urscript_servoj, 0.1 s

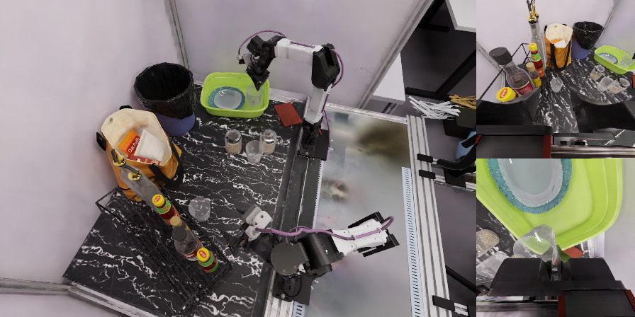R joints -27 95 81 -57 -4 -7, 310 -455 145, 34 -9 -94, -32 -95 -3, 6. L joints 33 32 54 -31 58 8, 213 281 344, 91 -41 -9, -41 -91 1, 69. Camera 142 451 972, 15 -49 -86, -96 -28 0
servoj([-0.4733, 1.6568, 1.4153, -0.9895, -0.0715, -0.1280]) # right
rq_move(237) # right
servoj([0.5826, 0.5603, 0.9366, -0.5471, 1.0055, 0.1366]) # left
rq_move(51) # left

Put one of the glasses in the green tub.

servoj([-0.4922, 1.6507, 1.2876, -0.8708, -0.1172, -0.1978]) # right
rq_move(255) # right
rq_move(49) # left
